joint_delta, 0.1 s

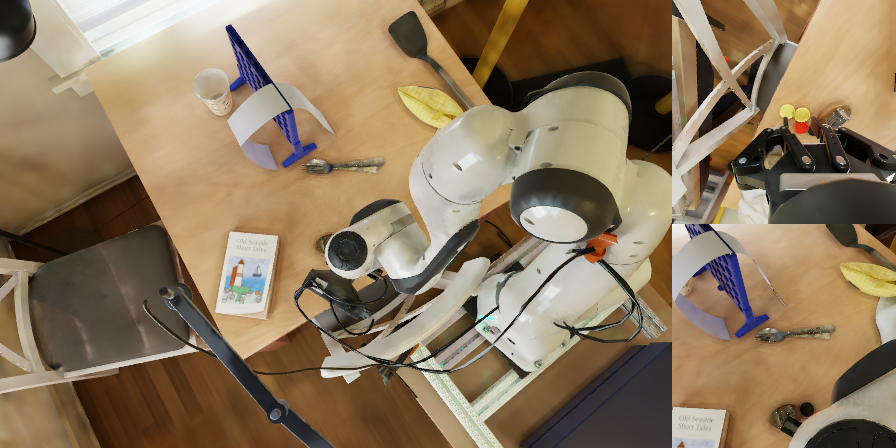R joints -12 18 43 -154 -58 156 154, 287 223 50, 4 -11 -99, 93 36 -1, 45. Camera 161 366 1236, 19 -13 -97, -60 -80 -1

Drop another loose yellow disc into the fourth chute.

R544527459529483492530499
